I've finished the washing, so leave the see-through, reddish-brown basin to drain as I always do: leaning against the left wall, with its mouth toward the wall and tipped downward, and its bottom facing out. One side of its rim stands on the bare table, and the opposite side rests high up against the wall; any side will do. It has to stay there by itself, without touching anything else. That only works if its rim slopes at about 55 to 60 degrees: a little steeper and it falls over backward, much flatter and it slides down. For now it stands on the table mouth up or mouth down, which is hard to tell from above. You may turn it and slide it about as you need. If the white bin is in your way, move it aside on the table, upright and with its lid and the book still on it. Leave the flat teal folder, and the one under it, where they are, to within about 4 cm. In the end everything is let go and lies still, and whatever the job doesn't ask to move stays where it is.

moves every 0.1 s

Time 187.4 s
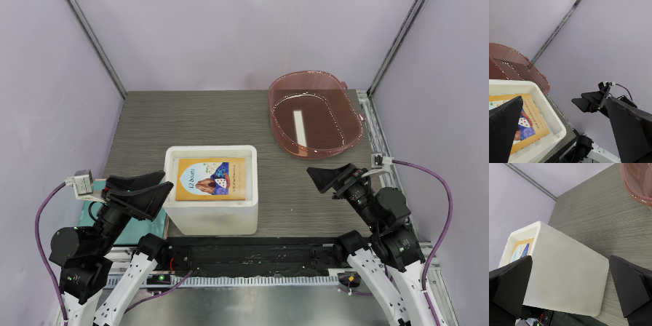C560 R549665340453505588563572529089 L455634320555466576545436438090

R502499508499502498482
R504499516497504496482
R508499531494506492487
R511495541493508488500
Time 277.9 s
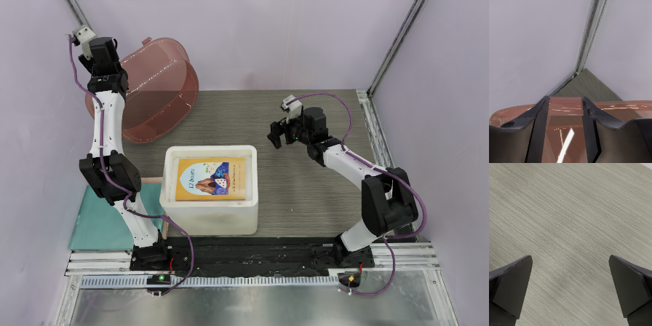C560 R528700402442539572578500563089 L379652429432526569569491572033

L455550489486475494490
L458552484484475494490
L461554481483476495490
L467555480482479495490
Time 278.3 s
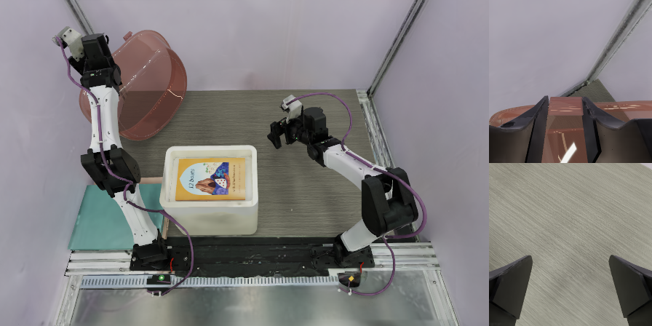C560 R528700402442539572578500563089 L370654429423528558556486581033

L472556478481482496490
L474557478480483496490
L474557477480482497490
L474558478479482497490
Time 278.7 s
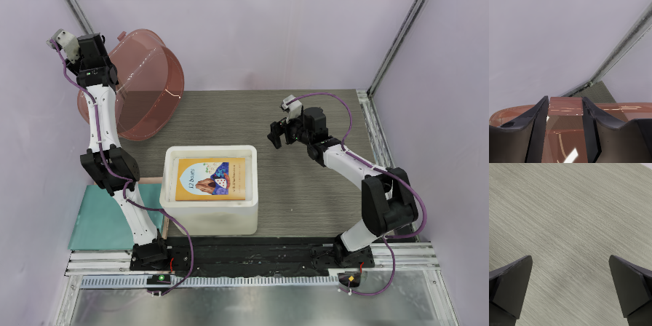C560 R528700402442539572578500563089 L366655427421530553550483585033

L476558478479483498490
L476558478478484498490
L476559476478483498490
L476560476478484498490
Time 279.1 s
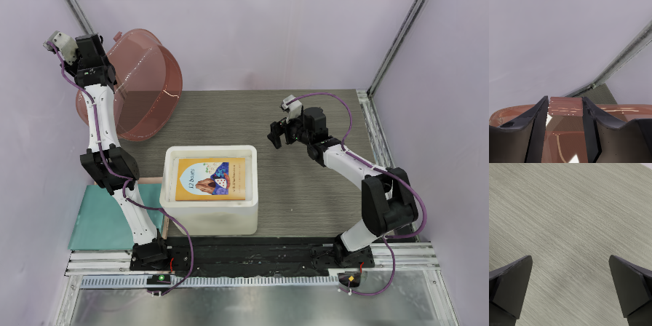C560 R528700402442539572578500563089 L364655425419531549546481587033

L478559477478485498490
L480559479477486498490
L482558480477487498490
L484558482477488499490
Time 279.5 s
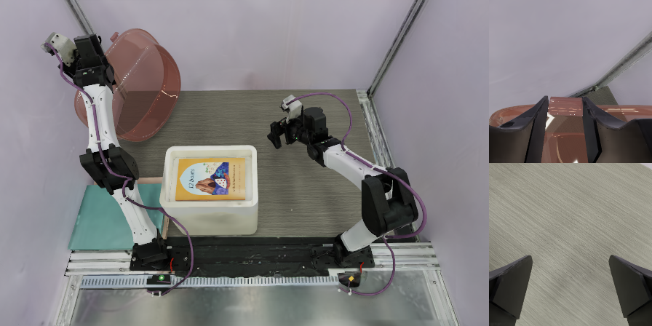C560 R528700402442539572578500563089 L362655424418532547543481588033

L484558482477489499490
L485558482477489499490
L485557483477489499490
L487556483477490498490
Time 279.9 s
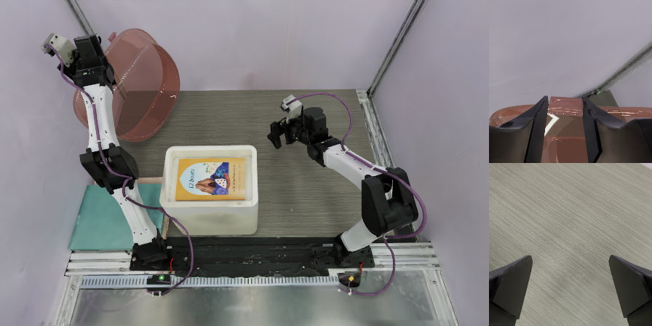C560 R528700402442539572578500563089 L360656424415530543539480590034

L490554484477492498490
L496553485477495497490
L500552486476497496490
L501552486476498496490
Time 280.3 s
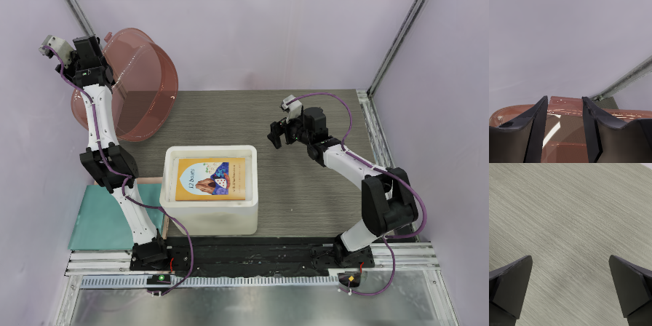C560 R528700402442539572578500563089 L358656424413529540536480591034

L501551486476498496490
L501552486476498496490
L502551486476498496490
L502551486476499496490
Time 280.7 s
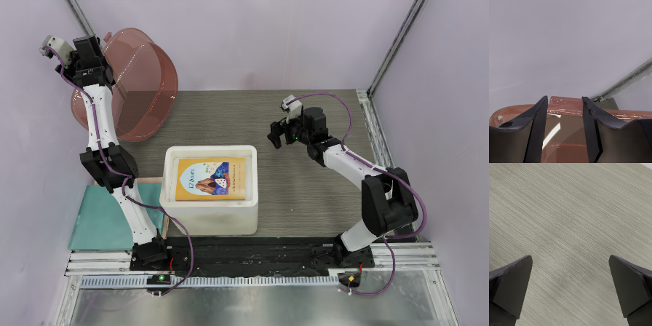C560 R528700402442539572578500563089 L358656423413529539535480592034

L503551487476499495490
L503551487476499495490
L504550487476500495490
L504550487476500495490
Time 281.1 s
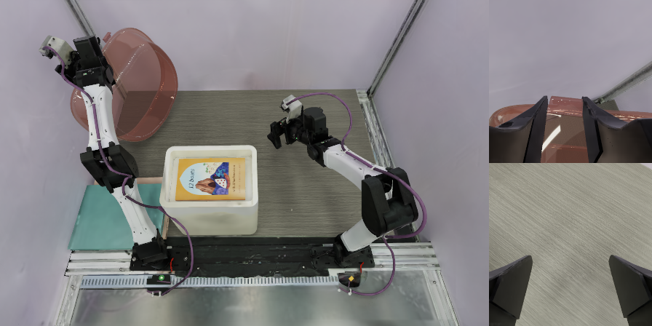C560 R528700402442539572578500563089 L357657423412528538533480592034

L505550487476501495490
L505550487476501495490
L505550487476501495490
L506550487476502494490
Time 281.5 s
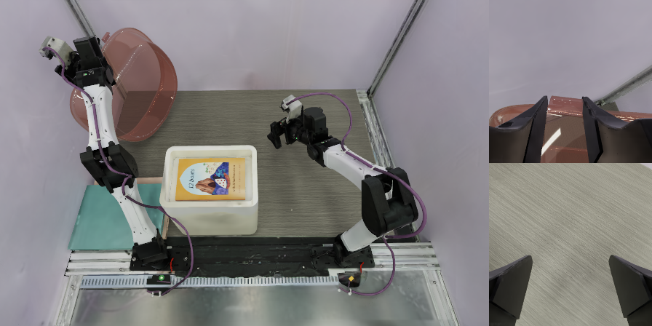C560 R528700402442539572578500563089 L356657423411527537532479592035

L508550488476502494490
L508549488475503494490
L509549488475503494490
L509549488475503494490
L500500500500500500490
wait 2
L501503499
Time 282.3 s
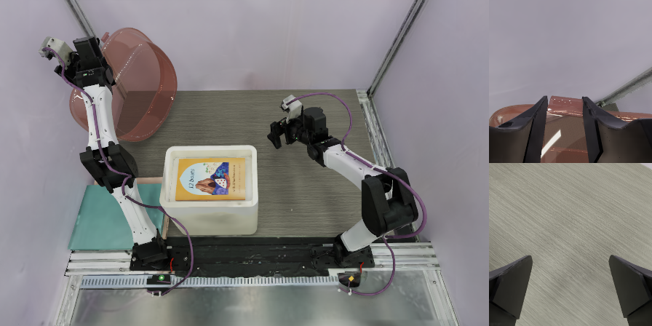C560 R528700402442539572578500563089 L356657423411527537532479593035

L501503499
L505500498497501501490
L510496496495502503490
L516492494493504506490
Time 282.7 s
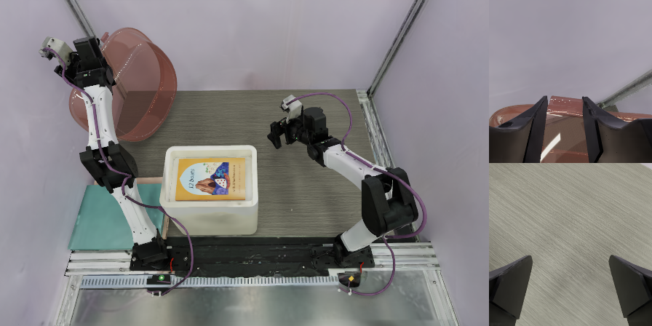C560 R528700402442539572578500563089 L355657423410526536531479593035

L524488491491505509490
L532483486489508512490
L536479483488510514490
L540478481487512515490
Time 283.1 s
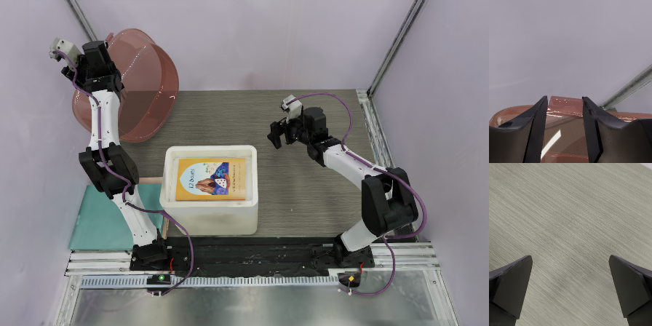C560 R528700402442539572578500563089 L360656422409519537533480592035

L540478479486513516490
L540478477487514517490
L538479475488515517490
L535480475489516518490
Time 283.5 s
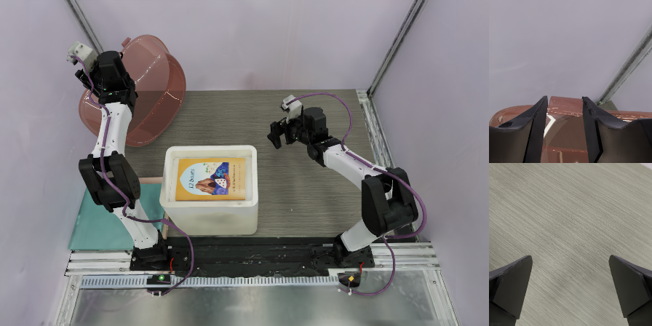C560 R528700402442539572578500563089 L372654418412507546545485588035

L532480477490516517490
L527481482490515515490
L524482486491514513490
L521484488492513512490
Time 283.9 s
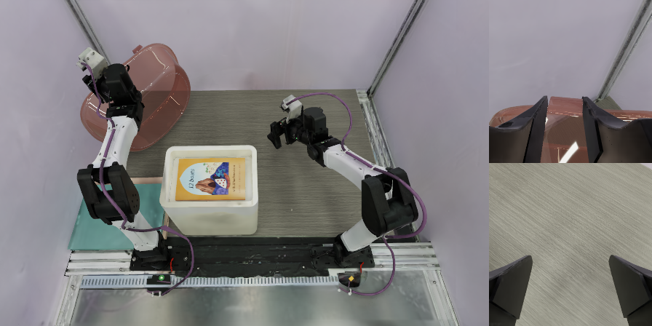C560 R528700402442539572578500563089 L378653414416500554554490584035

L520485488493512511490
L517485489493511510490
L516485490493511509490
L516486491493511509490
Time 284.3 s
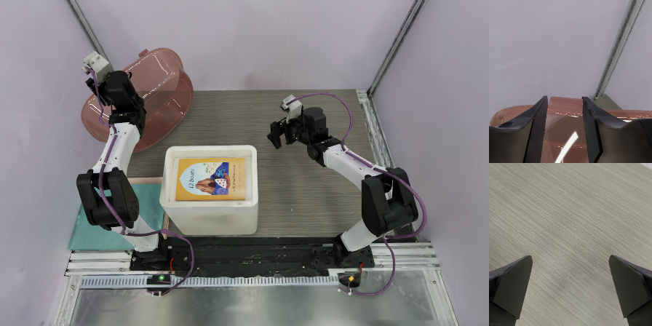C560 R528700402442539572578500563089 L381653412420497559559492580034

L516488490493510509490
L516488491494510508490
L517488492494511508490
L516488495494511507490
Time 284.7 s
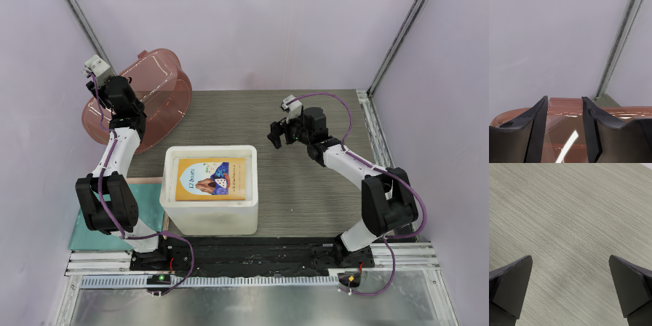C560 R528700402442539572578500563089 L382653410420495560561493579034

L516488497494510507490
L515489499493509506490
L514489499493509506490
L514489499493509506490
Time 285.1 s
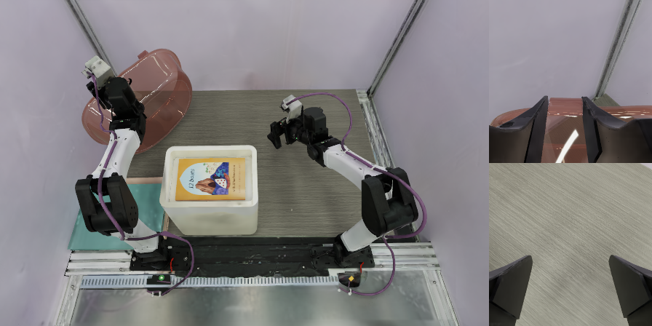C560 R528700402442539572578500563089 L382653410421494561562494578033

L514489499493509506490
L513489498494508506490
L510490497495506505490
L506493499497504503490
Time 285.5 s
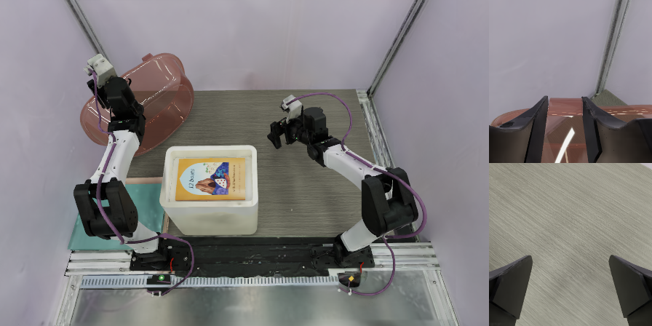C560 R528700402442539572578500563089 L385651409425495566567501575033

L503496501
L500498501
L500498501
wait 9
L500498501501499499517
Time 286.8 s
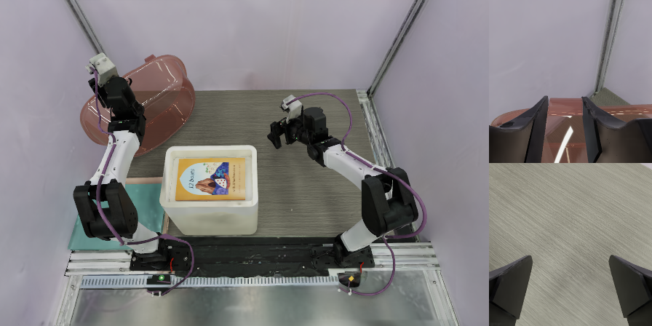C560 R528700402442539572578500563089 L386651409427495568568503573033

L499499501501499499517
L499499501502499500517
L499498501
L500498502
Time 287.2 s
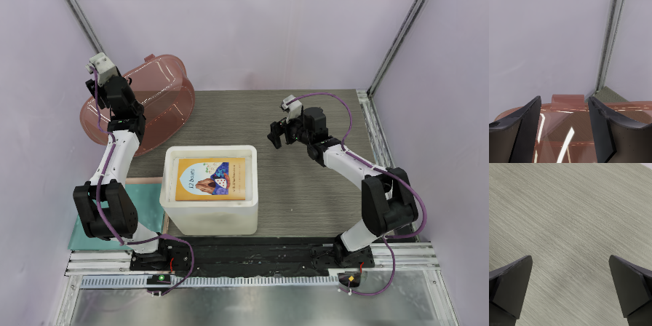C560 R528700402442539572578500563089 L386651409427496568568503574049

L500498502
L500498502
L500497501504500502500
L500497500506501504500
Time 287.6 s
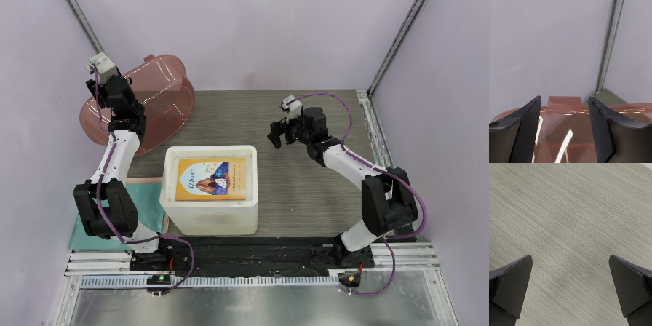C560 R528700402442539572578500563089 L385651410426494567567502574049

L500497499509501507500
L501496498512502510500
L502495498513502513500
L503494499514503514500
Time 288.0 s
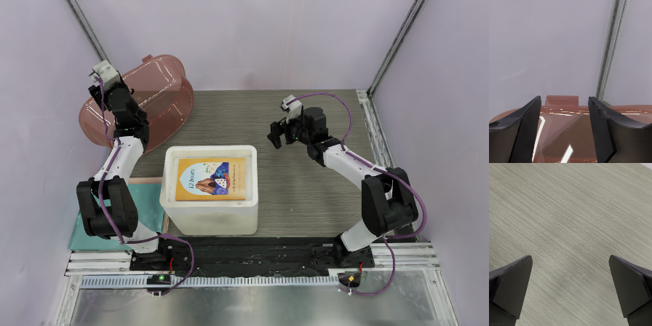C560 R528700402442539572578500563089 L385651409427481565567499574049

L504494501512503514500
L504494502511504513500
L503494502508503510500
L503494501505503508500
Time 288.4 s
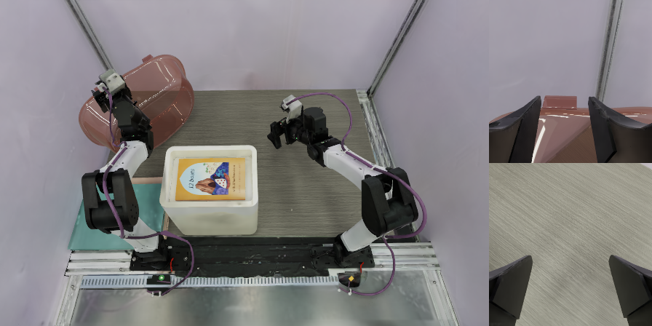C560 R528700402442539572578500563089 L386651409430467563568498573049

L502495501503503506500
L502496500501503505500
L501496501501503504500
L501496501500502503500
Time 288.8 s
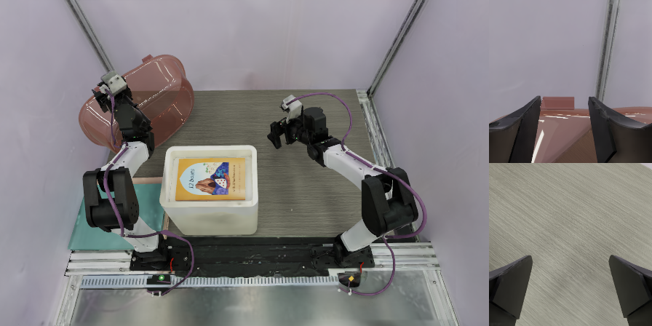C560 R528700402442539572578500563089 L386650409432464564569499573049

L500497501
hold
hold
hold
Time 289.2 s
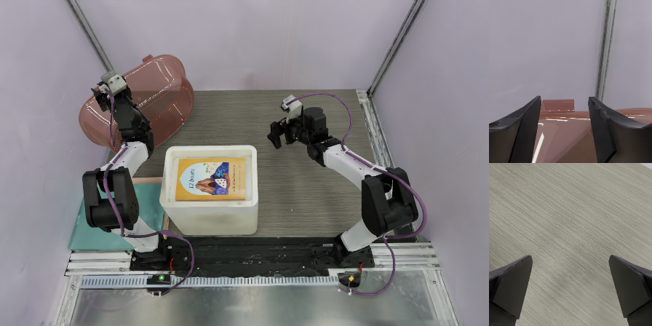C560 R528700402442539572578500563089 L386650410433463565570500572049

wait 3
L498500497
L496500496
L495500495
L496498494
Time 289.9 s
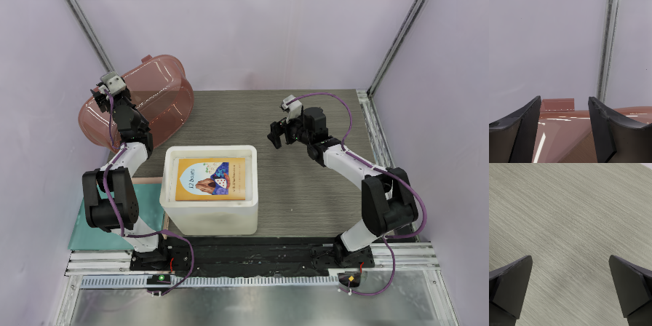C560 R528700402442539572578500563089 L385651409433463565569501572049

L498497495
L499497496
L500497496
L500497496
L500497496
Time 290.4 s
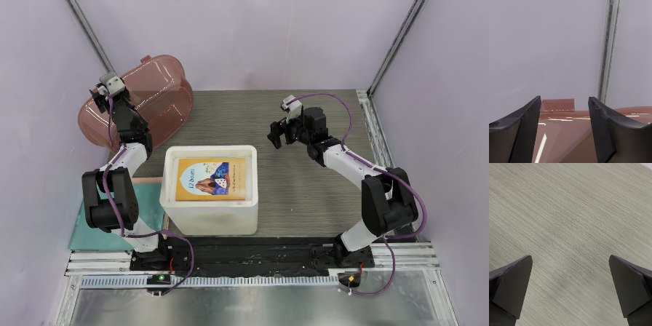C560 R528700402442539572578500563089 L385651409433463565569501572049

L500497497
L501497498
L501497499
L501497499
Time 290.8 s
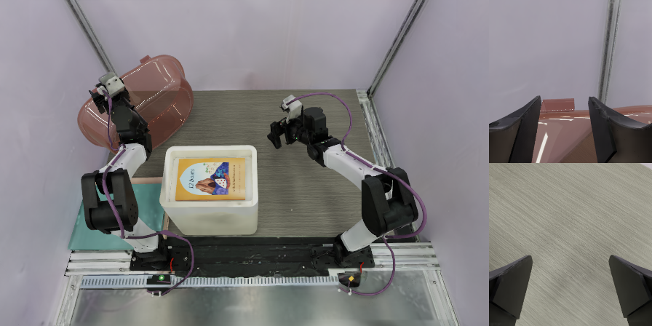C560 R528700402442539572578500563089 L385651408433463565569501572049

L501497499
L501498500
L500498500
hold
hold
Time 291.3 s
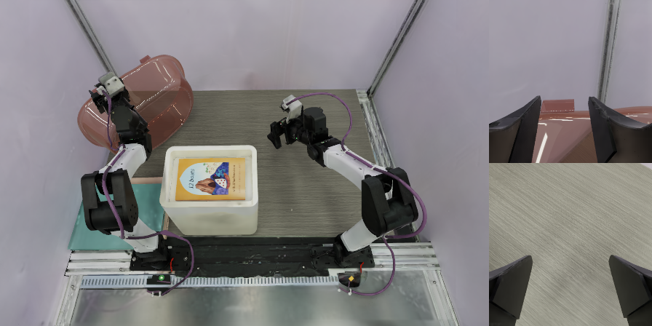C560 R528700402442539572578500563089 L385650408433463565569501572049

L500499500501500500460
L500499500501500500460
L500499500501500500462
L500499500501500500468
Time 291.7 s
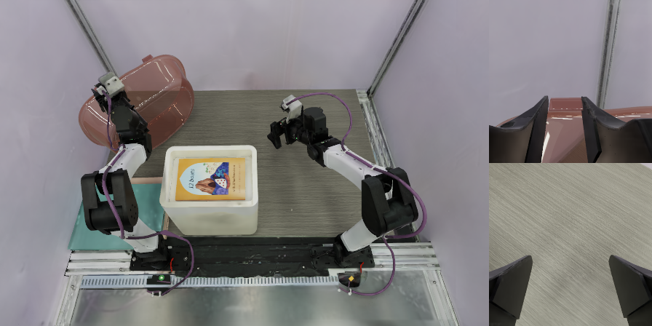C560 R528700402442539572578500563089 L385650408433463565570500572033

L500499500501500500468
L500499500501500500468
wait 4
L500494500
L500490500500500500490
L499481500498499499490
L498473501496499498490
L496469501493498496490
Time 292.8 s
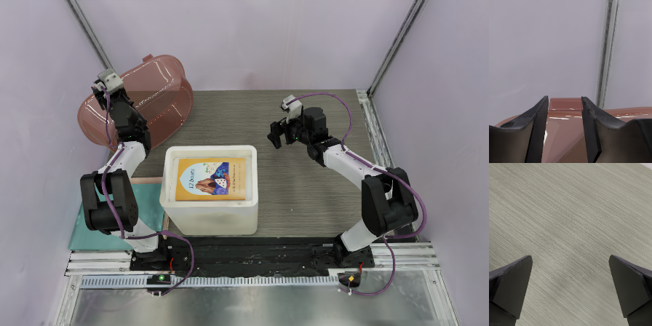C560 R528700402442539572578500563089 L385649410433467566570503572033

L494466499492498493490
L491468497492497491490
L489470496494496489490
L487474494495495487490
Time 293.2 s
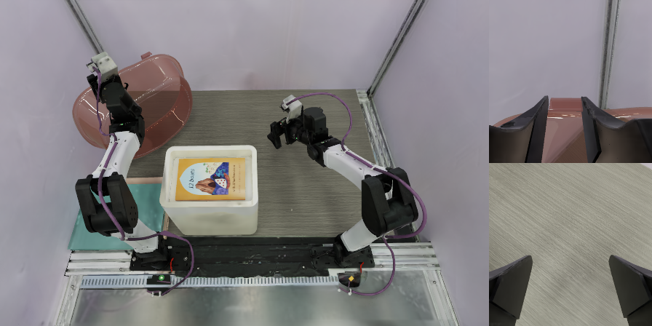C560 R528700402442539572578500563089 L383645412430480569569508572033

L487479494496494487490
L487484495496493486490
L487490497495493486490
L487496501494493486490
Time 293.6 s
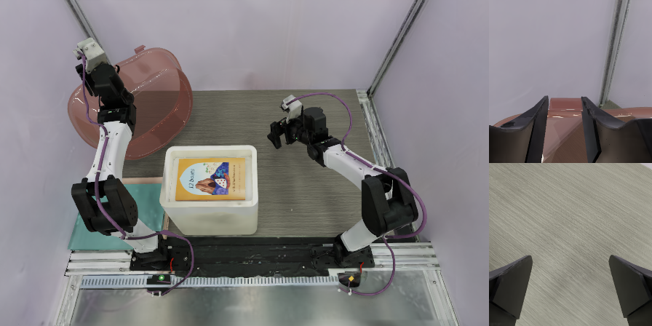C560 R528700402442539572578500563089 L380640412426493567567506574033

L486503503493493486490
L487507502492493486490
L488507500493493487490
L490504498495493490490
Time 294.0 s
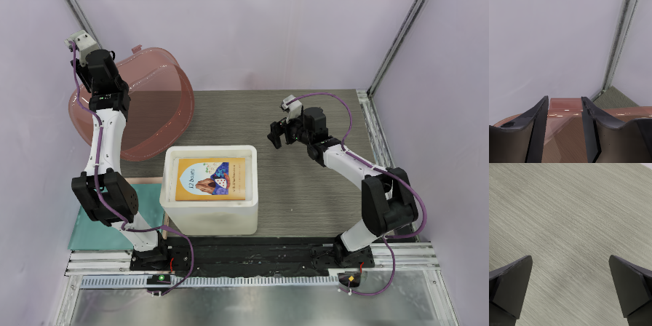C560 R528700402442539572578500563089 L377643414424508564565506576033

L491502496497493491490
L491501496498493492490
L491498496500494493490
L491496496502494494490
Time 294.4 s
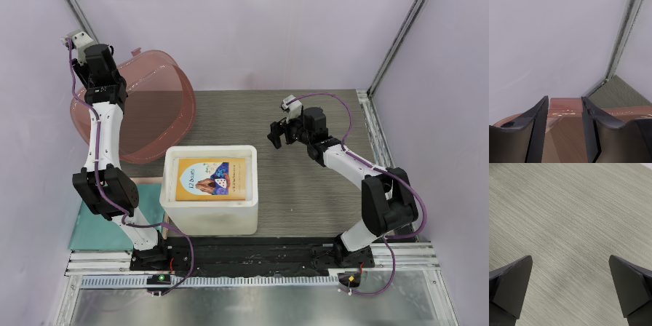C560 R528700402442539572578500563089 L376647415423518561563507577033

L492495496502494495490
L494492497503495497490
L495489498504495498490
L495489497505496499490
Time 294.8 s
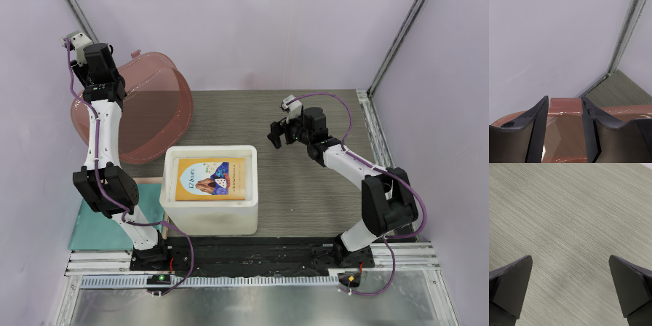C560 R528700402442539572578500563089 L376649414423522560562507578033

L495486497506496500490
L495485498506496500490
L495485498506496500490
L496487499505497500490
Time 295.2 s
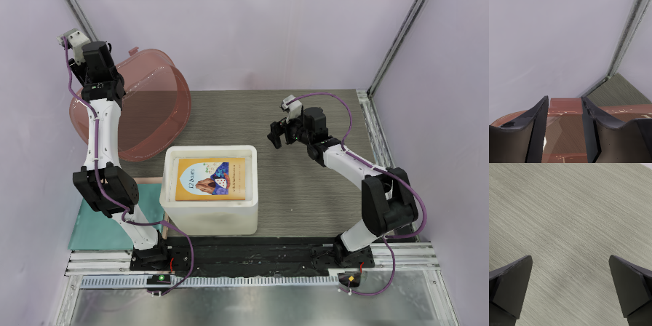C560 R528700402442539572578500563089 L375646414422521559561504579033

L497494499503498500490
hold
L500502501
L501502502
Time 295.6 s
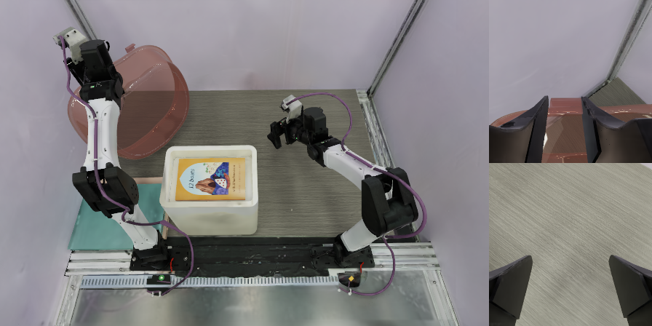C560 R528700402442539572578500563089 L374644413421520558559503580033

L501502502
L501502502
L501502501
L501501501
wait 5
L501502501
hold
hold
hold
hold
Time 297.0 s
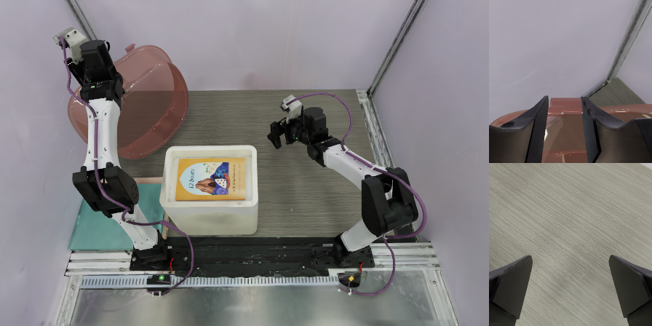C560 R528700402442539572578500563089 L374645414421519558559503580033

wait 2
L502500499
L503500498
L507501496
L511499493500501500490
L516496489501502501490
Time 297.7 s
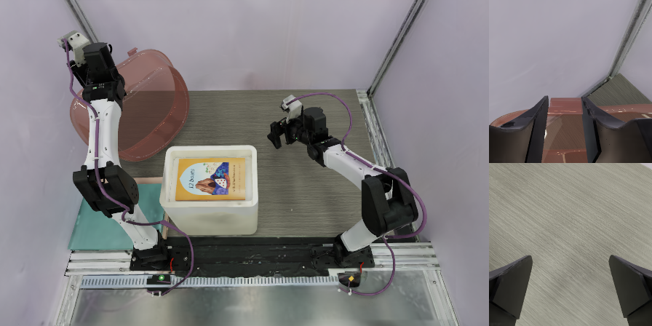C560 R528700402442539572578500563089 L375648414421521557560505580033

L519490484503502501490
L524488479503502501490
L526489477502503500490
L527491476502503500490
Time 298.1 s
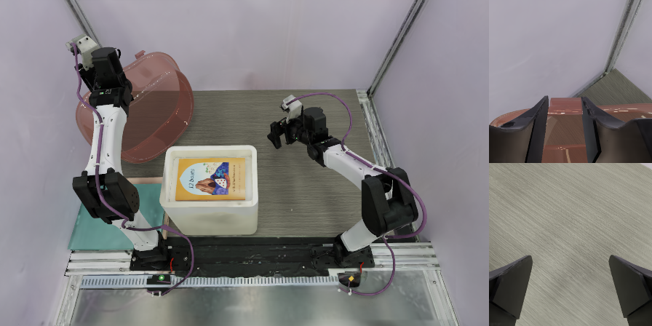C560 R528700402442539572578500563089 L381648411423520560562505578033

L526494475502502500490
L523495477502501500490
L520496479501501499490
L514497484
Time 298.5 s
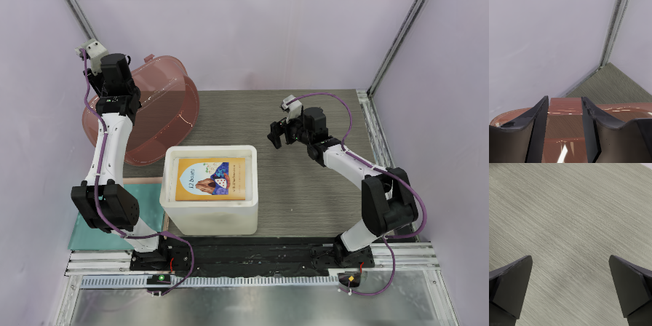C560 R528700402442539572578500563089 L389648407425519563565504576033

L509497485
L502500486
L498502487500498499490
L492505489499496498490
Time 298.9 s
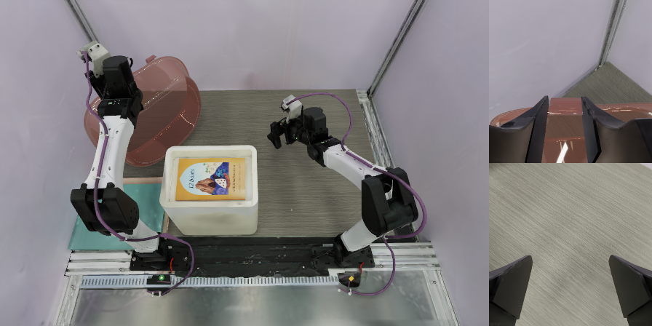C560 R528700402442539572578500563089 L390648405425519563565503576033

L488508492498494497490
L480510496496492495490
L472512499494491493490
L467513503492490492490
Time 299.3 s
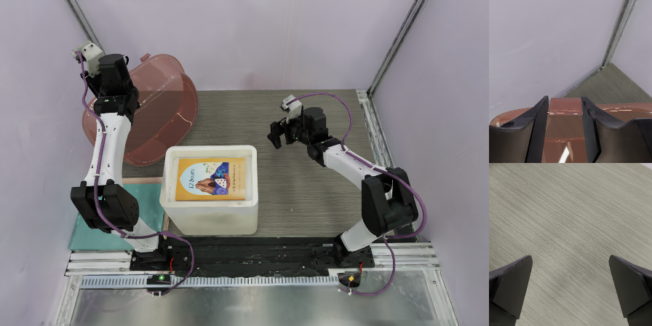C560 R528700402442539572578500563089 L385649406422521559560501580033

L467515504491491492490
L469517501490491491490
L470519498489491491490
L471520495489490490490
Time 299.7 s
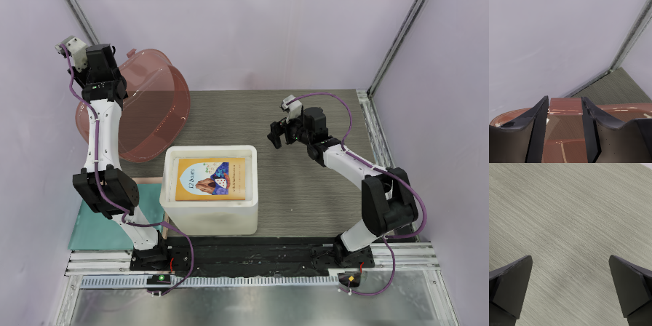C560 R528700402442539572578500563089 L376650409419527552554499584033

L471522491489490490490
L473523488489490491490
L476523486489490492490
L479522485489491493490
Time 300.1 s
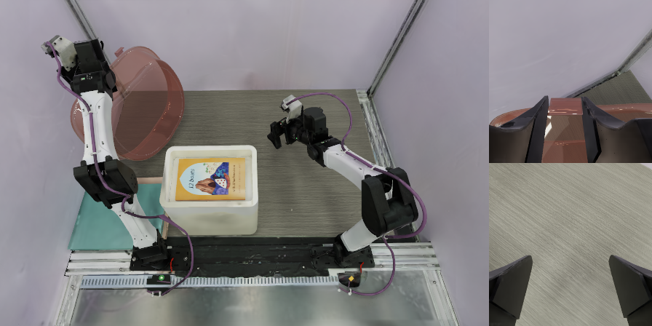C560 R528700402442539572578500563089 L368652410417535544546496589033

L485520485489493494490
L487520484489494495490
L488520484489494496490
L488519485489494496490
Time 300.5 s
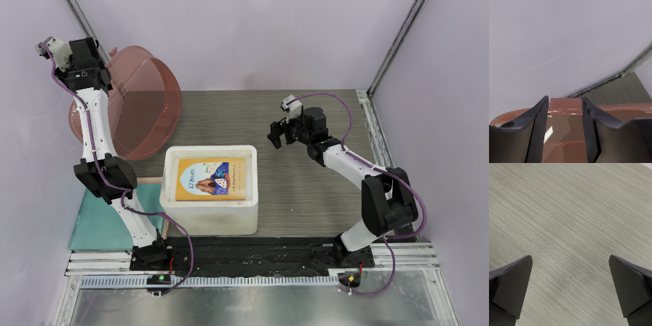C560 R528700402442539572578500563089 L365653409417538540541495591033

L487519485489494496490
L486520484489494497490
L486520483489494497490
L489519484489495497490
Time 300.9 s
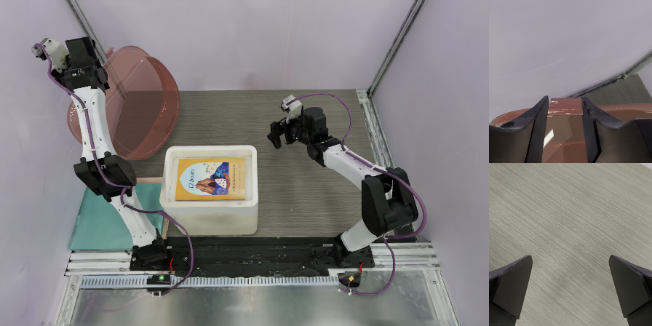C560 R528700402442539572578500563089 L363654409416540538539495592033

L491518485489496498490
L493517486489497498490
L494517486489497499490
L494517486489497499490
L494517486489497499490
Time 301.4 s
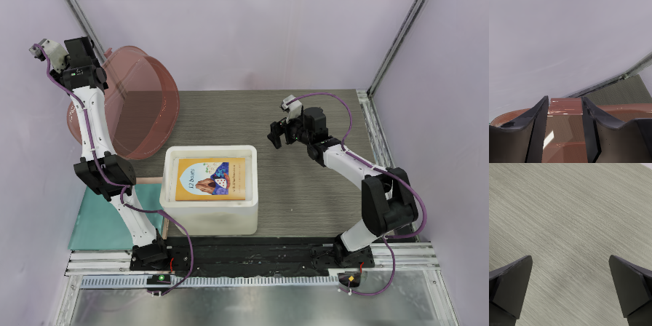C560 R528700402442539572578500563089 L362654408416540537538494593033

L494517487489497499490
L496516488489498499490
L498515489489498499490
L500514490489499499490
